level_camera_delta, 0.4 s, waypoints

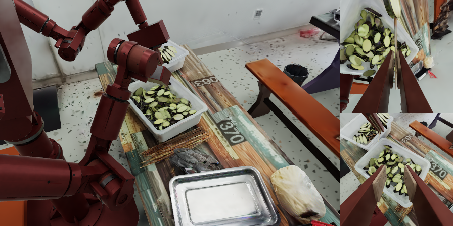R -52 506 667, 24 75 61, 93 0 -37, 26. L -43 537 825, 39 88 -27, 87 -45 -20, 2. Camera 751, 0 71 71, 100 1 0

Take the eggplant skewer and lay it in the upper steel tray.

R500500500500500500500 L513511394494508500499
